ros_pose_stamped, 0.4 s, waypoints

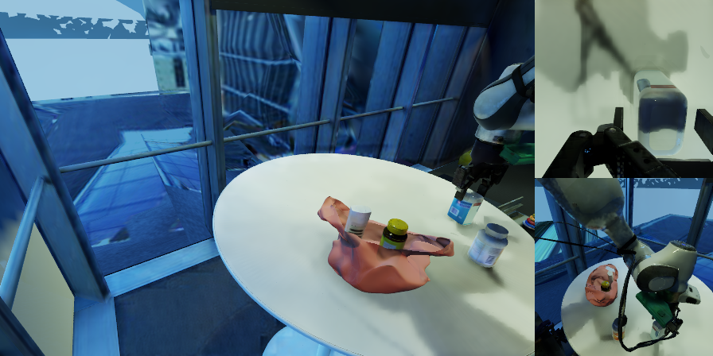R 507 -290 85, 0 0 -100, 32 95 0, 69. Camera 273 532 458, 75 -47 -47, -52 -86 3
pose: {position: {x: 0.5069, y: -0.2898, z: 0.0845}, orientation: {x: -0.160, y: -0.987, z: -0.001, w: 0.003}}
gripper: {position: 0.0688}

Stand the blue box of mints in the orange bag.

pose: {position: {x: 0.5054, y: -0.2891, z: 0.0838}, orientation: {x: -0.160, y: -0.987, z: -0.001, w: 0.002}}
gripper: {position: 0.0240}
